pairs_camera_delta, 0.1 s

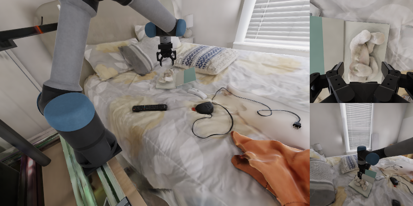R 89 -285 919, 12 79 61, -99 3 15, 72. Camera 502, -12 -78 -61

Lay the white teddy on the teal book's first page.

position x=-1 y=-3 z=-1 rotation rx=+0.2 ry=-0.1 rz=-0.1 grip=+1
